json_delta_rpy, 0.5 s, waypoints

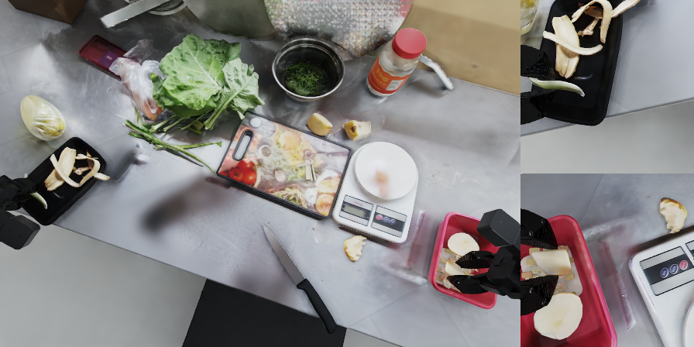R 368 -317 50, -8 18 -98, 92 -37 -14, 33. L 229 669 55, 24 21 -95, -94 28 -17, 12. Camera 234 96 771, 28 9 -95, 32 -95 0

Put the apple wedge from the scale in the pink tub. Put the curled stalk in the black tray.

{"right": {"position": {"x": -0.2, "y": 0.0, "z": -0.3}, "rotation": {"roll": 0.0, "pitch": 0.1, "yaw": 0.0}, "grip": 0.29}, "left": {"position": {"x": -8.4, "y": -1.6, "z": -18.6}, "rotation": {"roll": -0.1, "pitch": 0.1, "yaw": -0.6}, "grip": 0.06}}
